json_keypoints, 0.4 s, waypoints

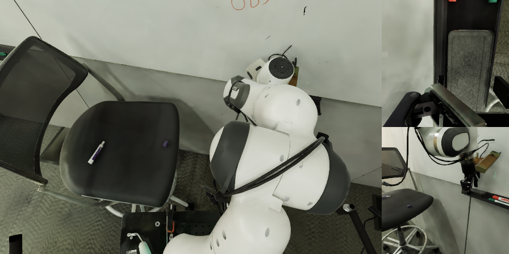R 641 -216 137, 36 -6 -93, -92 16 -37, 63. Camera 45 55 1009, 45 0 -89, 1 -100 0
{"arm": {"points": [597.2, -208.1, 249.0, 678.7, -222.6, 152.7, 602.5, -209.1, 122.1]}}

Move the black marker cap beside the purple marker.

{"arm": {"points": [563.7, -182.3, 312.8, 633.7, -196.6, 211.9, 579.2, -185.7, 190.2]}}
